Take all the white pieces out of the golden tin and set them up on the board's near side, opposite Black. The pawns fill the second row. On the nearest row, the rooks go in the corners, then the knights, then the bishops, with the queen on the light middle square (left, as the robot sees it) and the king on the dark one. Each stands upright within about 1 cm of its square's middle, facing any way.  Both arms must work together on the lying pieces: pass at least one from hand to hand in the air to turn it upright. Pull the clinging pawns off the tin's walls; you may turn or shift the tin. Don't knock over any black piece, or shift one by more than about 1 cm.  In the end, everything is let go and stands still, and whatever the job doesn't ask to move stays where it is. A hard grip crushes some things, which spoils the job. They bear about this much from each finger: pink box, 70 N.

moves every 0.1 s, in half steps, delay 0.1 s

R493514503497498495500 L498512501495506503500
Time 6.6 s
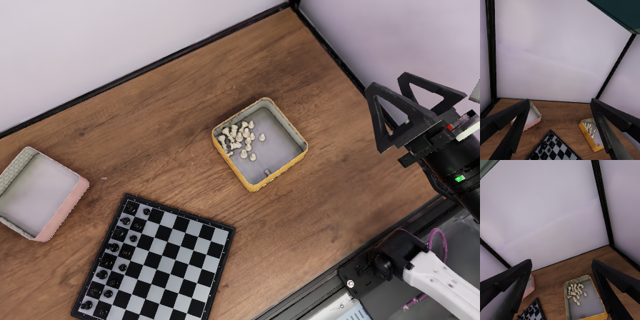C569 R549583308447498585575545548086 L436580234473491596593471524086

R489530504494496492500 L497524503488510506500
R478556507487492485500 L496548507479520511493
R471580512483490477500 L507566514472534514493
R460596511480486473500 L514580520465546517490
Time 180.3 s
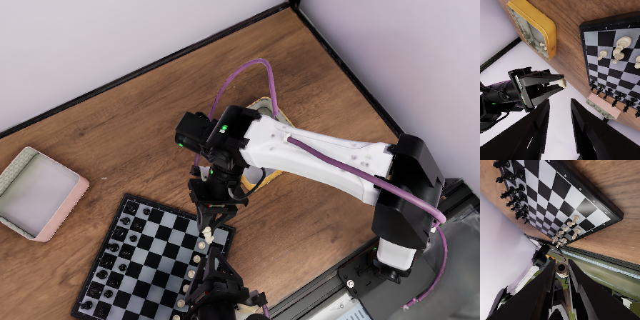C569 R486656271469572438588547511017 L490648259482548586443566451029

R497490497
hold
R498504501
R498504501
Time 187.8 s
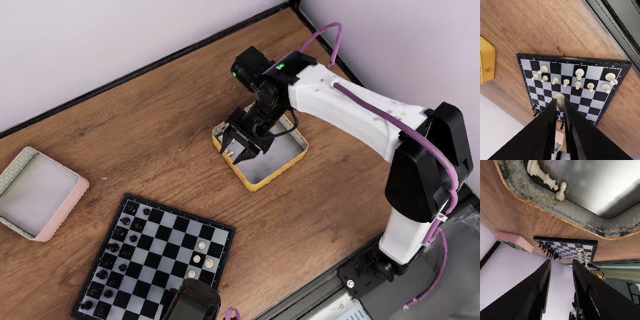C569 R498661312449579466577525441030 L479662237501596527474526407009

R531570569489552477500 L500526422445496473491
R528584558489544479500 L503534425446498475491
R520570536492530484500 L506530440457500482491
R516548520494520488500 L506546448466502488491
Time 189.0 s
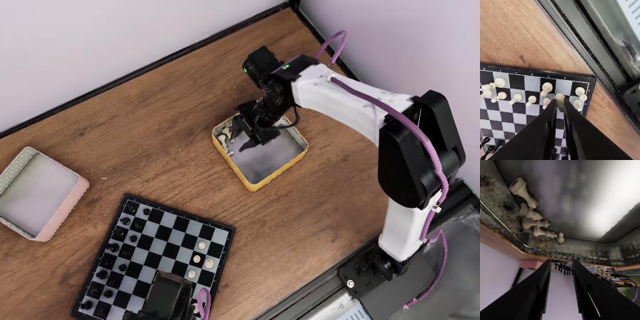C569 R502673324450583476559513421030 L478675227515599500481503402009

L504526482488502497491
L505528481488502497491
L505522481488502497491
L505516481488500497491
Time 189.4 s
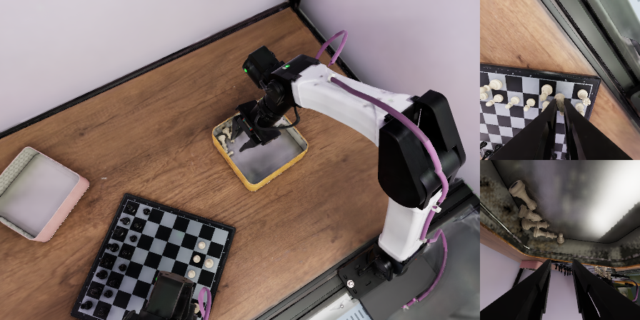C569 R503673324450584477559513420030 L478678227515599501481504402009

L506510483488500497491
L505510481486502499492
L503510478486502499492
L504508476486500499492
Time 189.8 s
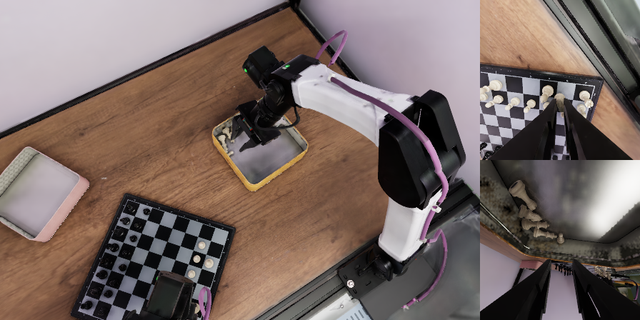C569 R503673324450584477559513420030 L478679227515599501481504402009

L503506478488500499492
L502502482490500498492
L499502485492500500492
L498502489
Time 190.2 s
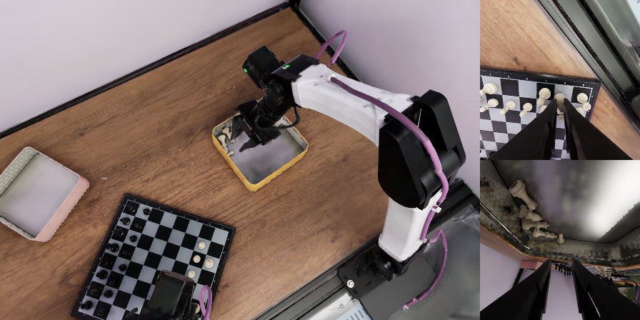C569 R503673324450584477559513420030 L479679226516599498481501402009

L499500494
hold
hold
hold
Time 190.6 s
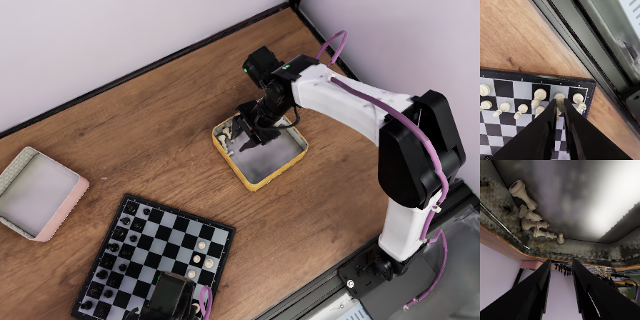C569 R503673324450584477559513420030 L478680225516599496481499402009

hold
L501500504
hold
hold
L499498504
L499498504
L501498504
L501498504
L501498504
L499498504
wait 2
R497508497 L501498502502500500519
R490518498 L501498502502500500519
R488530499500502500500 L499478504502500500518
R484540500 L497458503
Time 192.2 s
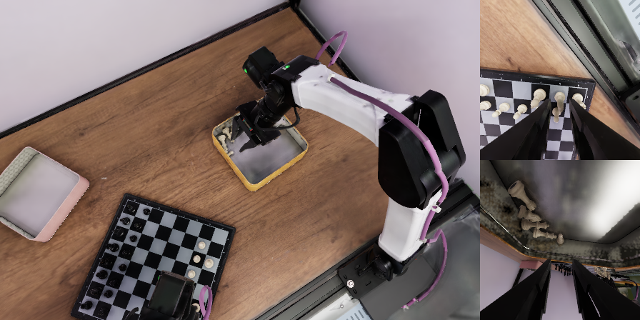C569 R503673324450583477559513420030 L478680225516599495481498402026

R482546500 L486430505503494497500
R482550500 L476414505504488493500
R486546499 L474432496501488494500
R490546500 L463448491498480489500
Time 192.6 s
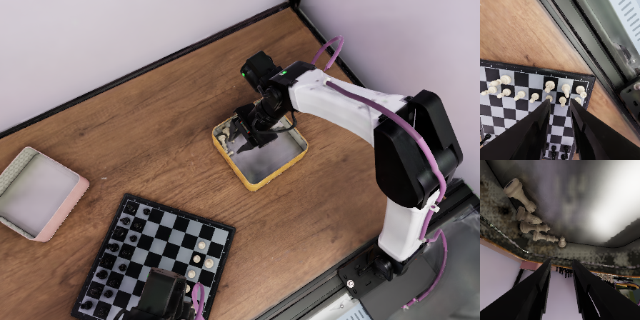C569 R501676324449583478558514420030 L477670228518598501485503401027

R490542500 L455462491498474483500
R490540498 L443460499501464478500
R491540496 L439454508506460475500
R493538496 L446450510508464473500
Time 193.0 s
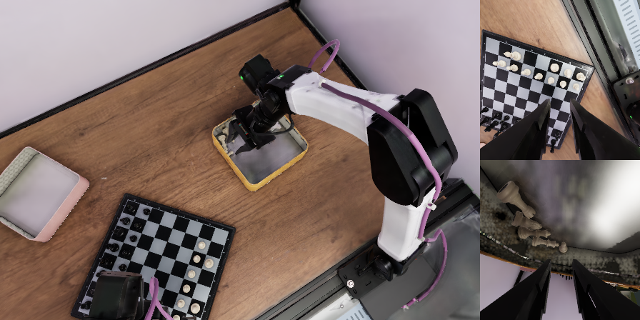C569 R500679324449583478558515420030 L468665229523597506504505400027

R493538496 L450450511509464471500
R493538496 L452452511509466471500
R493538496 L452452511511466470500
R493538496 L454450514511466470505
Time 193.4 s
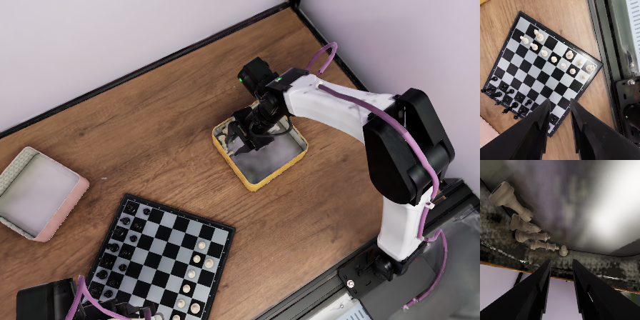C569 R499681324448583478558515420030 L456658232530594517529508405027

R495538497 L453450516513464470505
R495538497 L455452518511464470508
R497538497 L455454518512464468505
R497534497 L452454520512462468506
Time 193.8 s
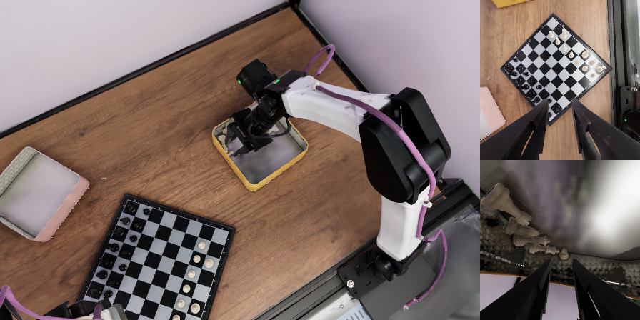C569 R499682325448583478558515420030 L446652234535589530551509414034

R499532498 L454454520514462468500
R499528496 L474464514510474476500
R499528496 L480466514510478476500
R499528496 L485468513507478477500
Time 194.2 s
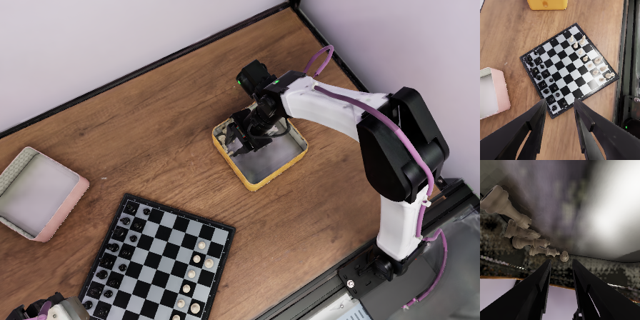C569 R499683325448583478558515420030 L437647237537584541567507426038

R499528496 L480468514507476477500
R499526496 L478472513507478479500
R499516496 L487476511507482481500
R498504500 L491478510506486483500
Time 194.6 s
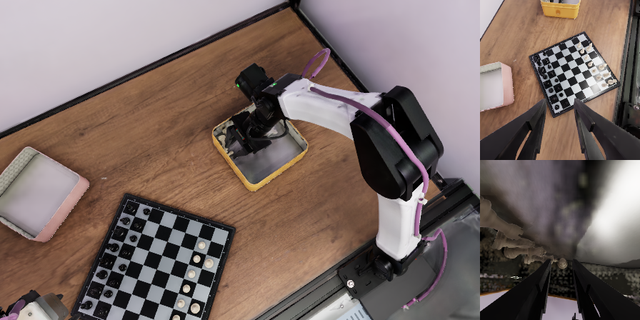C569 R499686324450583477558513420030 L432644238537580547574505433038

L494480509506486485500
L491478510506488485500
L489480510506486485500
L489482510505488487500
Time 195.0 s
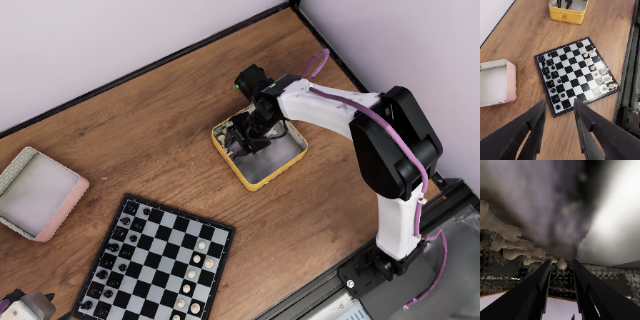C569 R499686324450583477558513420030 L430642239537578550578503438038

L496484507505490489500
L503486507504494491500
L504488507504496491500
L505490505506498493500
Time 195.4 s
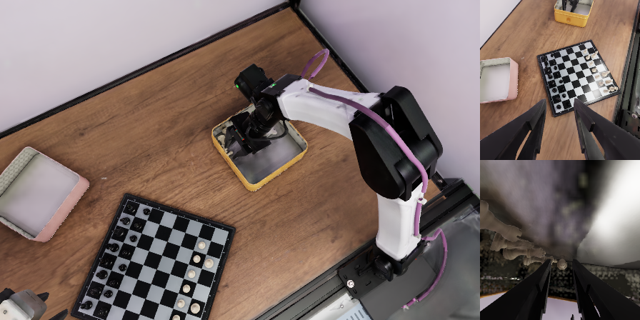C569 R499686324450583477558513420030 L429641239537577552581501441038

L505490505506498493500
L505490505506498493500
L503490505503498495500
L503494503
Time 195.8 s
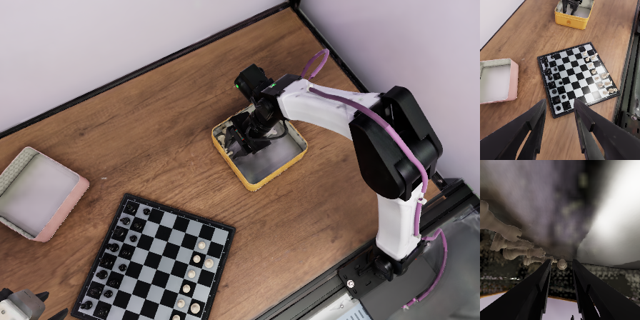C569 R499686324450583477558513420030 L429641240538576553581500442038

L501496502
hold
hold
hold
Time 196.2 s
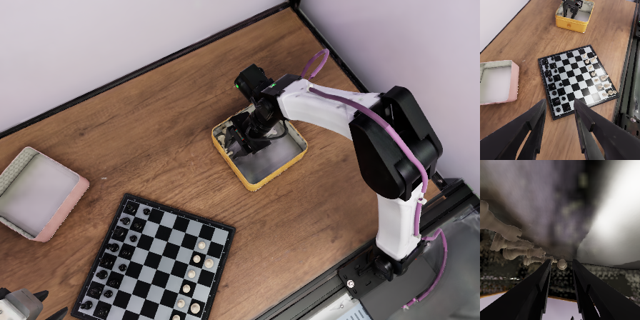C569 R499686324450583477558513420030 L429640240538575554582500442038

R502500500500502500475
R502500500500502500475
R503502497498502500486
R504500493
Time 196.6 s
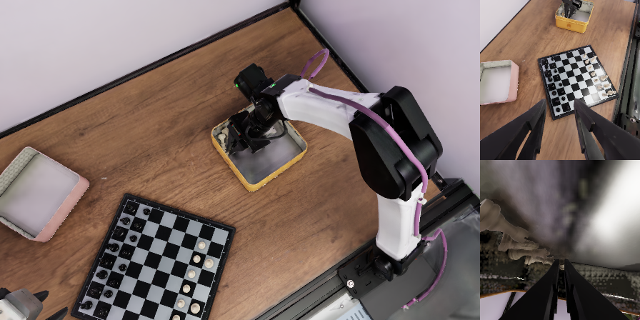C569 R498686325449583479558515420007 L429640240539575554582500442038

R506502493
R506502493
R513492499
R521484505
R525460506
R528436502
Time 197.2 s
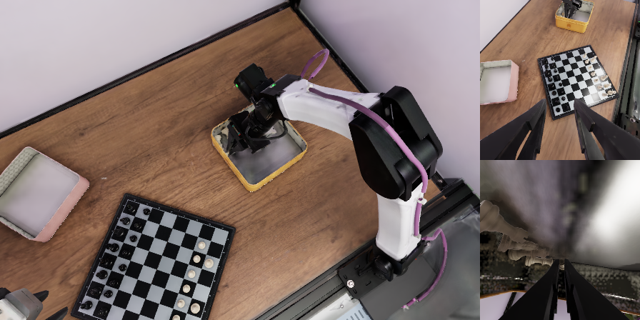C569 R498686325449583478557514419007 L429640240539575554582500442038

R524400502504496501500
R514364503514492503500
R496364501531482507500
R486382491543472510500
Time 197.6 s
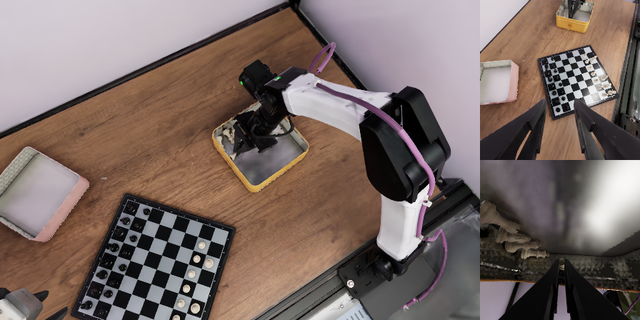C569 R502680323453585475558508419007 L429640240539575554582500442038

R487422476548466507500
R483452465551462504500
R487470468551462502500
R484468480554464505500
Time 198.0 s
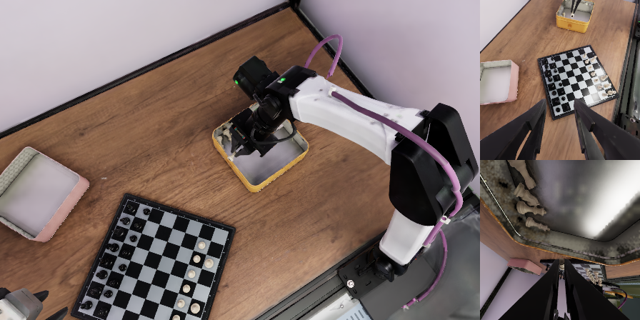C569 R501671316457588482569520431007 L429640240539575554582500442038

R476460490559464510500
R473456492561464512500
R471454493561462512500
R469454493561462512500
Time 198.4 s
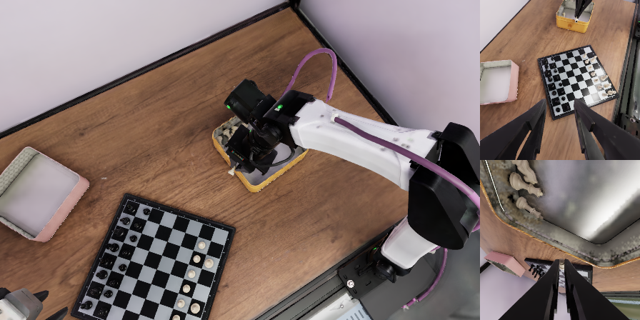C569 R501672309462592492581529449007 L429640240539575554582500442038

R468454495561462512500
R469456493561464512500
R467454492560464514500
R464452494560464514500
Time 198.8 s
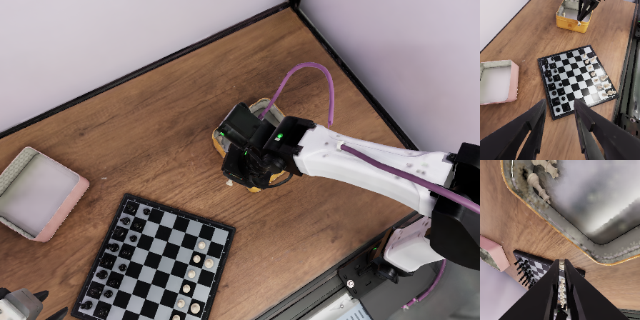C569 R499671302463593504589537472007 L429640240539575554582500442038

R462452495560464514500
R462450495560464514500
R463450493560464514500
R461448491558464516500
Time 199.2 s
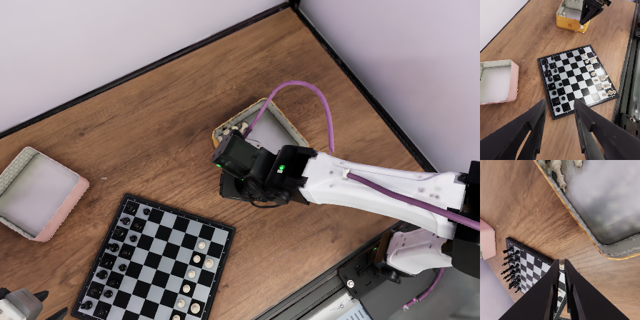C569 R497671296462591516592539497007 L429640240538575554582500442038

R459446492558464516500
R459446492558466516500
R459446490560466516500
R460446488560466516500
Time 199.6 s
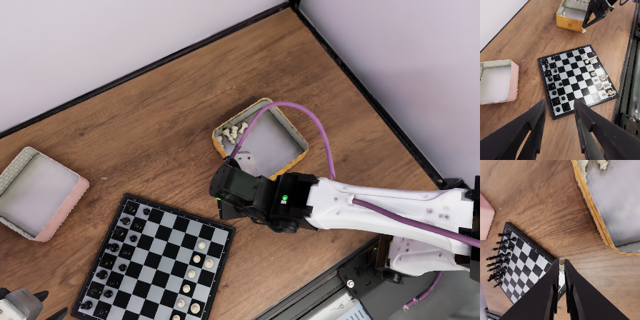C569 R495671290458587526590536523007 L429640240538575554582500442038

R458444488558466518500
R455440490558466518500
R456440488557466520500
R456440486557466520500
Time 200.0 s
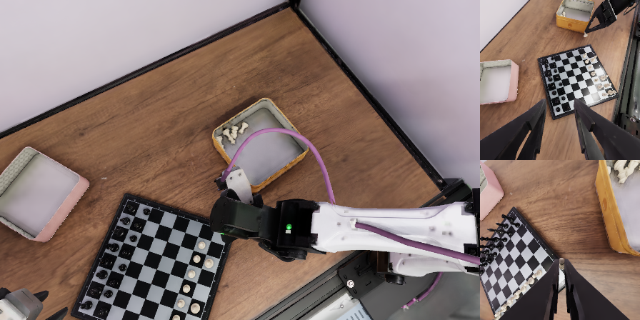C569 R493671284453581536584528547007 L429640240538575554582500442038

R457440484555466519500
R455438483555468519500
R453438481555468519500
R456440479555468521500
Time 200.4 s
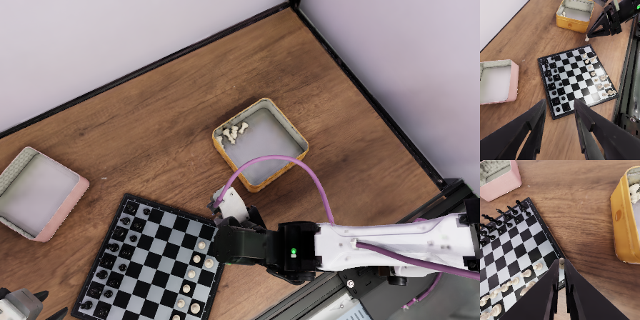C569 R491671278446573542573516567007 L429640240538575554582500442038

R457454482551470520500
R459468484547474519500
R460484495534482520500
R463498502525490518500
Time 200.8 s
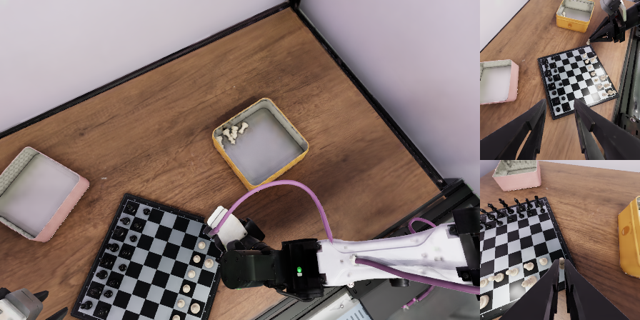C569 R489672273438564545560502580007 L429640240538575554582500442038

R467490509516496520500
R467484509511500521500
R465478508509500523500
R468482507508500520500
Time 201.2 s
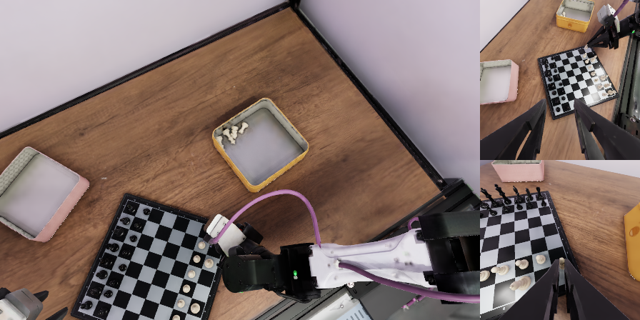C569 R488678273436561547557497582007 L429640240538575554582500442038

R472484506506500518500
R472480506506502518500
R472478506506502518500
R474482506505500515500
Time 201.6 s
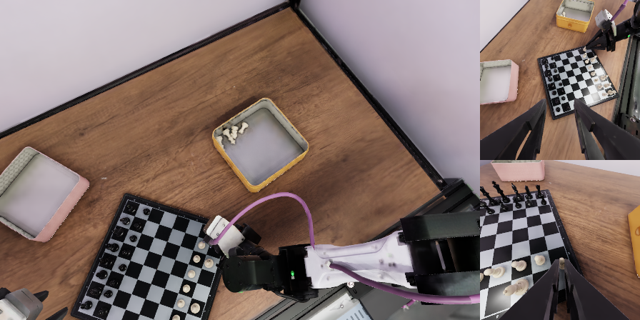C569 R488680273435560547557497582007 L429640240538575554582500442038

R478488505505500515500
R480490506503500513500
R483488504504500511500
R485488503503498507500
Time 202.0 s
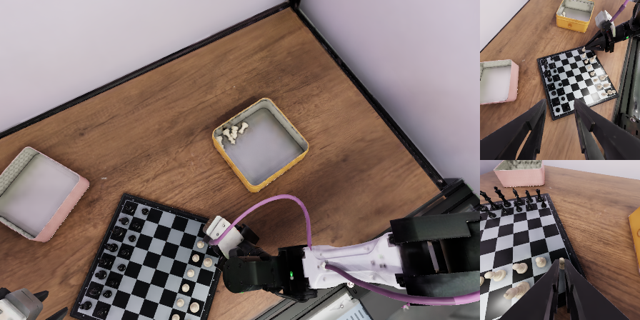C569 R486680273433557549558499581007 L429640240538575554582500442038

R487488503503498505500
R487488503503498505500
R487488503503498505500
R487488503503498505500
R487488501
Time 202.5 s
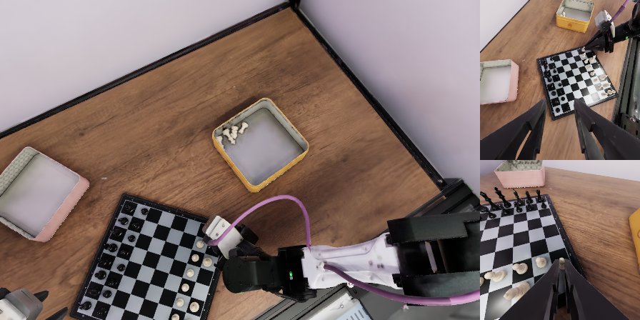C569 R486680273433556549558498581007 L429640240538575554582500442038

R489490502
R490490500
R492490500
R492490500
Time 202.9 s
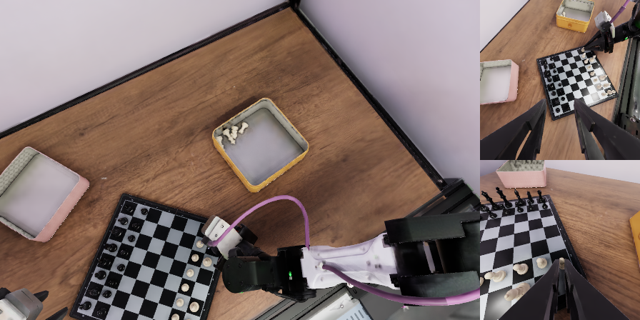C569 R486680273432555549557498582007 L429640240538575554582500442038

R492490500
R494490501
R494490501
R494492501
R494492501
R496494501
hold
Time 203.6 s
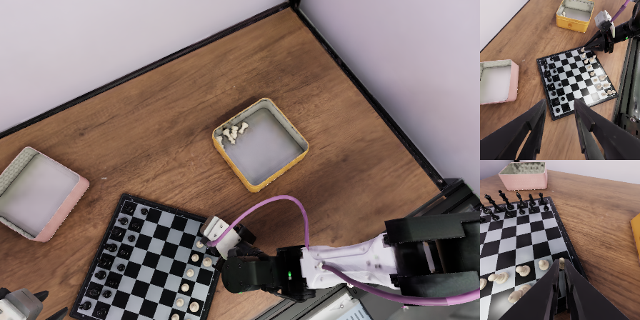C569 R485680273432555548557499582007 L429640240538575554582500442038

hold
hold
R502498500500500502515
R502498500500500502515
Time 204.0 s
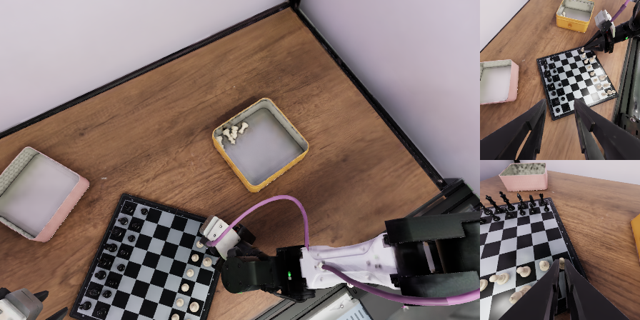C569 R484679273431555548557499582008 L429640240538575554582500442038

R502500500500500500512
hold
R504502501
R504502501
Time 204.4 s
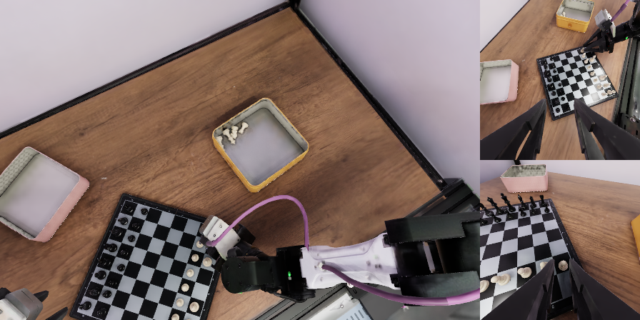C569 R484679273431554548557499582020 L429640240538575554582500442038

R509482496
R514462493
R519436507495504495500
R519418523490506489500
R521442552481510477500
R528476574471514465500
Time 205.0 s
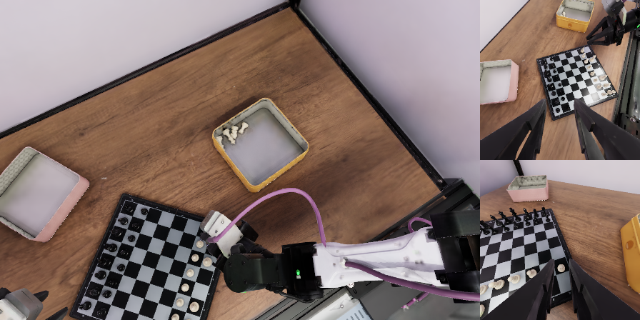C569 R485667274431553548558502582020 L429640240538575554582500442038

R534518557474510463500
R542542551469506456500
R540544546465506455500
R529532535469504464500
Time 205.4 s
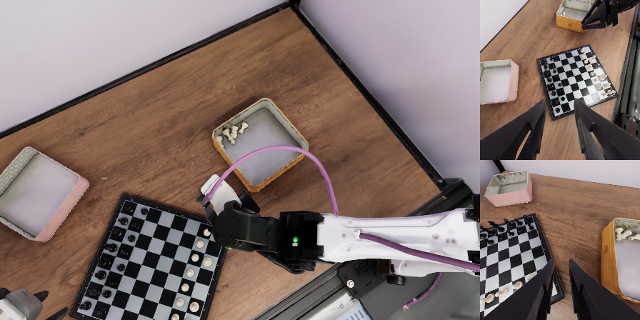C569 R487664287441566547565503576020 L429640240538575554582500442038

R527528550467508464500
R534536547464506461500
R529534534467502464500
R532530547467506464500
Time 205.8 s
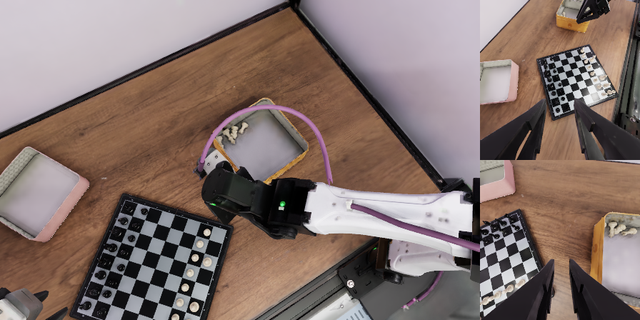C569 R488664298453578540570505571020 L429640240538575554582500442038

R537532546464504459500
R530528532469502466500
R535528543465504463505
R544530541462504460505
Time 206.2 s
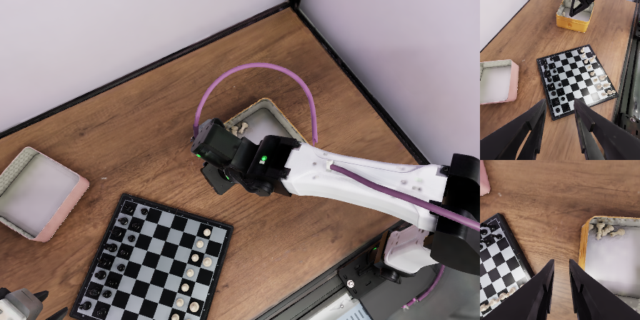C569 R490665309465588533575505566021 L429640240538575554582500442038

R532524528467502466500
R537526535465504463500
R548528534460504460500
R538522523465502465500
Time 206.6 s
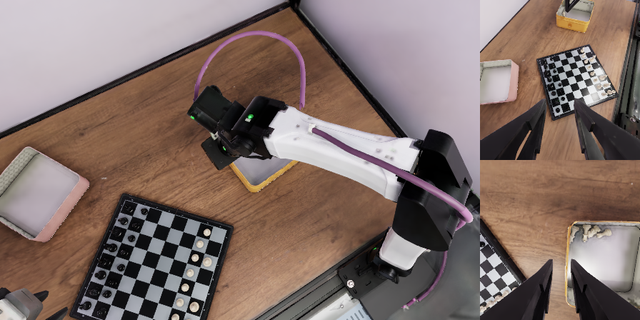C569 R492666319477594524579504561025 L429640240538575554582500442038

R541524526465504465500
R551528512463504465500
R540520513465504467500
R536522504468502470500
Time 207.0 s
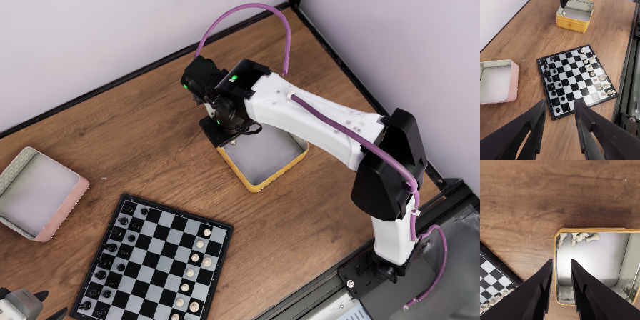C569 R494667328488598514582502558025 L429640240538575554582500442038

R540528495471502473500
R539530484475500476500
R533530483476500480500
R526528486479500483500
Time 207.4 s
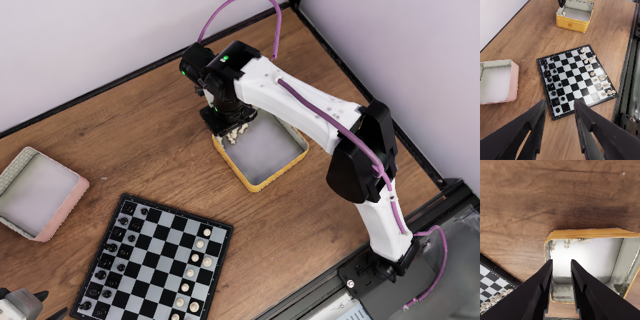C569 R496669332496600506583500556025 L429640240538575554582500442038

R523526489481500485500
R523526489481502485500
R523526489481502485500
R522522487483500486500
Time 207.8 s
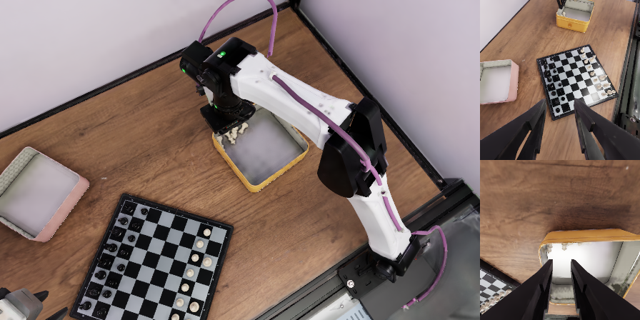C569 R496671334499600503584499555025 L429640240538575554582500442038

R521520482484500488500
R520514478486498489500
R518512477488498491500
R517510479488498491500
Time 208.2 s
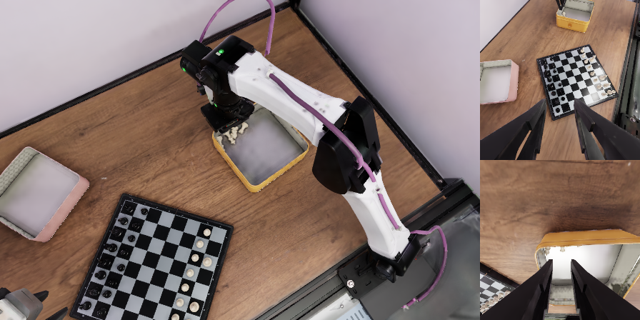C569 R497673335501600501584499554025 L429640240538575554582500442038

R517512479488498491500
R515510481490500491500
R511510486491500494500
R506504491
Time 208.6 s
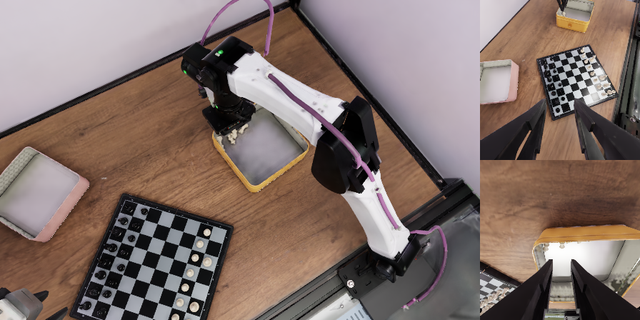C569 R498674333504600498584498555025 L429640240538575554582500442038

hold
hold
R497498503
hold
